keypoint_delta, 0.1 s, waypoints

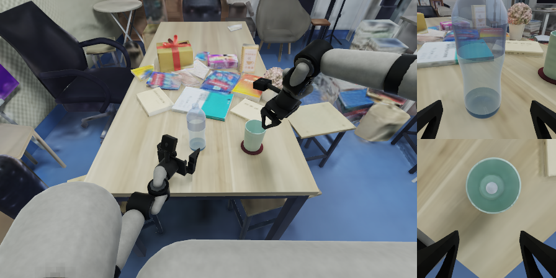R 204 438 512, -18 96 21, 72 -1 69, 64. L -76 524 479, 47 8 88, 88 1 -47, 88. Base. Camera 608, 0 71 70, 100 0 0

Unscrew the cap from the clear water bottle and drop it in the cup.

done
